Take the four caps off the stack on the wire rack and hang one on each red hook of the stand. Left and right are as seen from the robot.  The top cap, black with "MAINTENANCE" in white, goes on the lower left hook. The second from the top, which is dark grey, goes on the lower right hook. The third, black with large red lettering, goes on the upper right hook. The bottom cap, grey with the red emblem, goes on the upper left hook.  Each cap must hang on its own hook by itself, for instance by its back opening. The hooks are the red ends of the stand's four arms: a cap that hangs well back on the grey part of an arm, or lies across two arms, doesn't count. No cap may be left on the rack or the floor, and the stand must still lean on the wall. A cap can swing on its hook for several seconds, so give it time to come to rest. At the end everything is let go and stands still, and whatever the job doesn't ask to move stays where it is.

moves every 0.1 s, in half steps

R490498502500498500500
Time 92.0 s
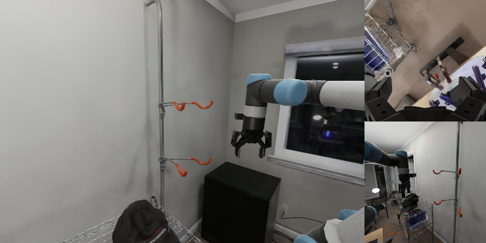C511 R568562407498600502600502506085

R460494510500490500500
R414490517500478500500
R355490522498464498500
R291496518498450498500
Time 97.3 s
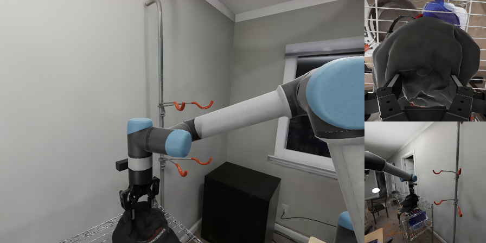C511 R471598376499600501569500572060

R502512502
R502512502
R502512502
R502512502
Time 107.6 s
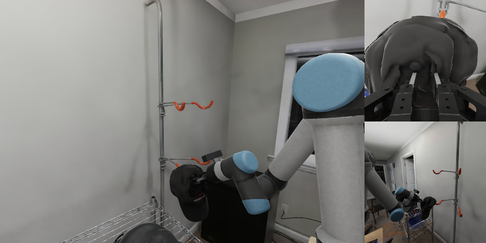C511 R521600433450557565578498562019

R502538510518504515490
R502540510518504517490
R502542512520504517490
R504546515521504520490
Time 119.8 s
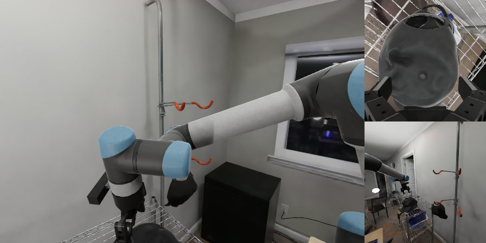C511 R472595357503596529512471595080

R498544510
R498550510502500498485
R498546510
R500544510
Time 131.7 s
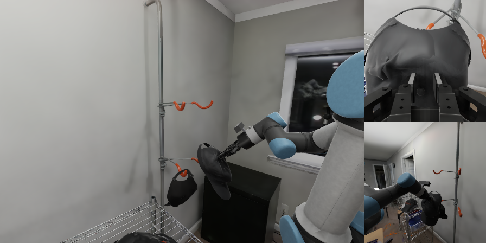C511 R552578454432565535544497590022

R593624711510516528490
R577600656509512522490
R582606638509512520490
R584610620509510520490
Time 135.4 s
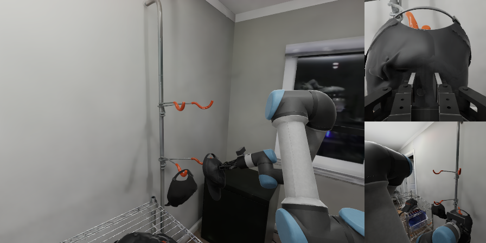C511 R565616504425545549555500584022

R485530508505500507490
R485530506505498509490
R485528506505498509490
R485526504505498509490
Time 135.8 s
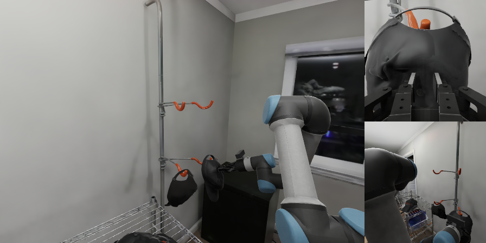C511 R563619505423541550555500584022

R485524506507500509490
R485522506506500511490
R485520506506500511490
R485518504506500511490
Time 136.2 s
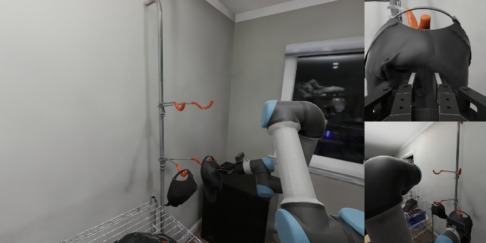C511 R562622506422536551555500584022

R487518504507500509490
R487516504507500509490
R490516502505498509490
R490514502505498507490
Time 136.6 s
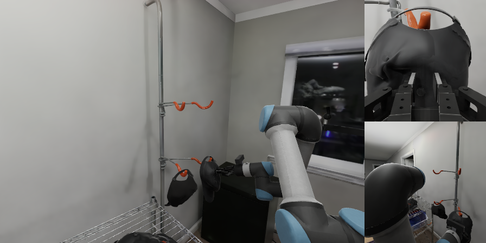C511 R561624507421532552555500584022

R490512502505498507490
R490512502503500507490
R492510501503500505490
R492508501503500505490
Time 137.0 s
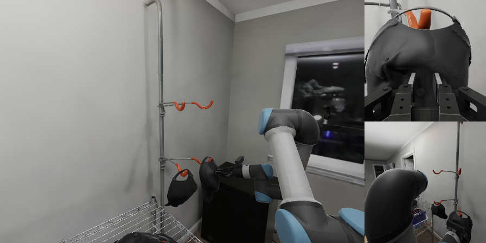C511 R560625507420529552555500584022

R492508501
R492508501503500505490
R492508501
R494508501501500504490
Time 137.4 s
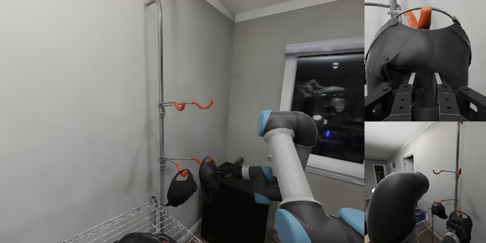C511 R559626507419527553555500584022

R494508501501498504490
R494508501501498504490
R492508501503498505490
R492508501
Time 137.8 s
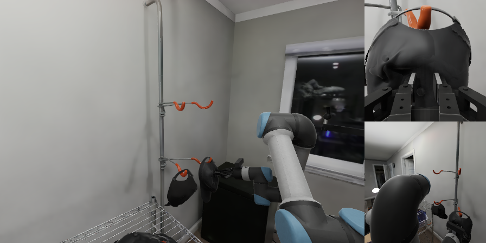C511 R559627508419525553554500584022

R494508501503500505490
R494508501
R494506499
R494504499
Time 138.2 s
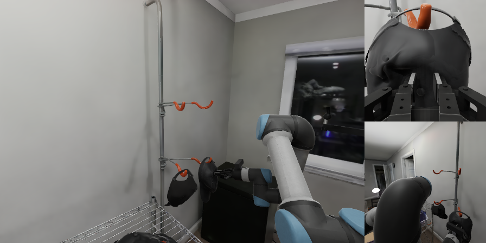C511 R558627508419523553555500584022

R496502497
R496502497
hold
hold
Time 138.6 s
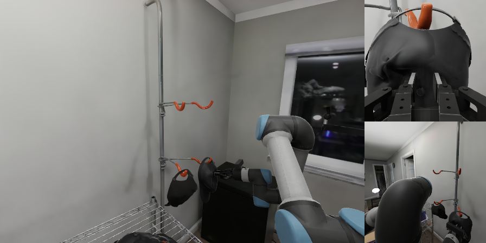C511 R558628508418523553555500584022

hold
hold
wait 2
R502500500500500500540
R504500499500500500540
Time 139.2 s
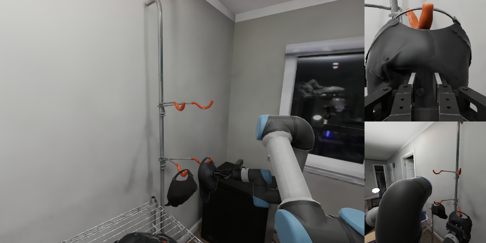C511 R558628508418523553554500584021

R507494493496500497540
R512490488495500493540
R517482480492500489540
R520476475489500482540
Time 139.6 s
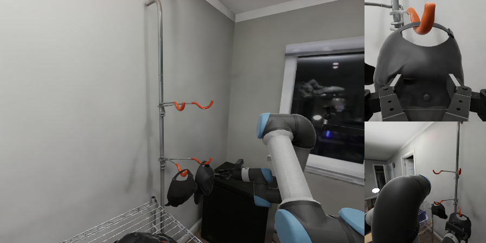C511 R559627506419526552554500584059

R523472471487500480529
R525470469485500477524
R522474475489500480521
R522474473489500480510
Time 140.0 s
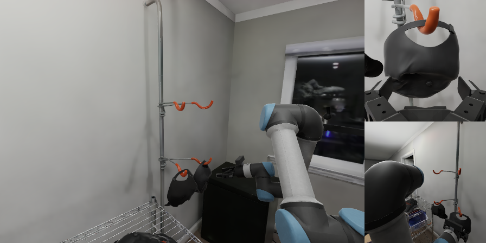C511 R561624503421535550554501584084

R522472473489500480500
R523470471487500478500
R525470469486500475500
R522474475487500480500
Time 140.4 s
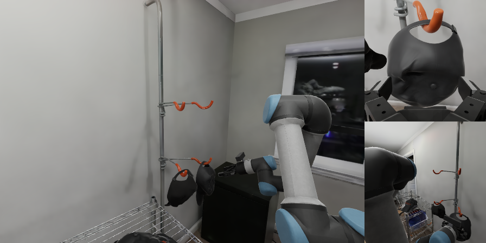C511 R563621499424545548554500584085

R517480480492502487500
R512486488495502491500
R507492493
R506494499
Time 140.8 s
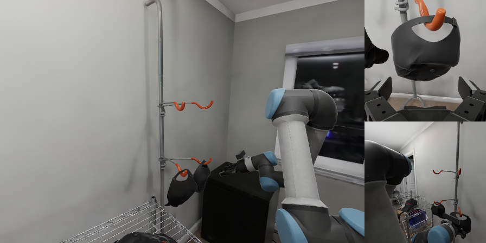C511 R564620497427550547554500584085

R504496501
R504496501
R504496501
R502496500
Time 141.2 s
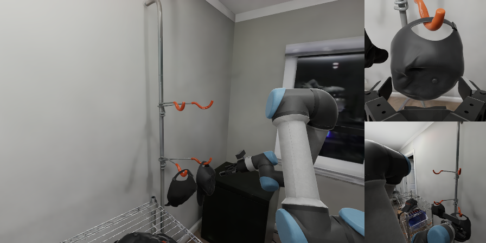C511 R565620497427550547554500584085

hold
hold
R487496494496498497500
R450486470491496493500
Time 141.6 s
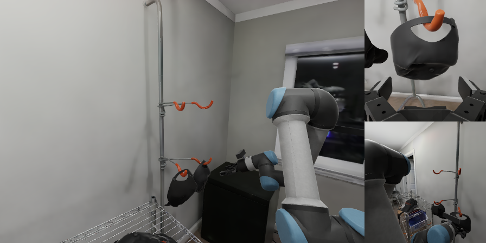C511 R564619497427550547554500584085

R398472429480492483500
R347456377472488471500
R312442319466484460500
R345452340473486465500
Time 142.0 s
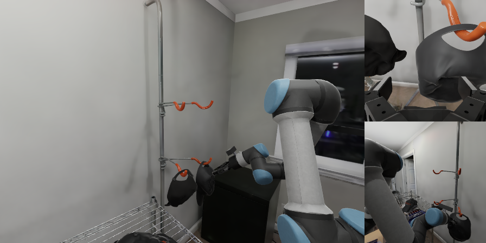C511 R549614485431562538551503586085

R347446298472484459500
R366446269475482454500
R400458310482486463500
R417456295484484461500
